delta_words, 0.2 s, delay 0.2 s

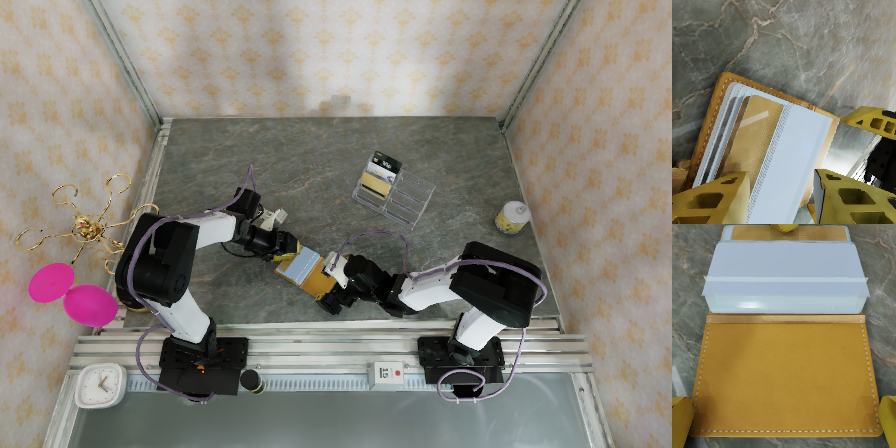R 4 946 366, -63 67 39, 53 0 85, 92. L -91 924 434, 74 68 -1, 68 -74 -2, 28. Camera 960, 2 87 49, 100 -2 0

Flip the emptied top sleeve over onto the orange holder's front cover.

R right 8 down 13 near 4 tipnear 1 tipright 3 open 1 L right 13 up 1 near 11 tipnear 1 ccw 1 tipleft 1 open 1
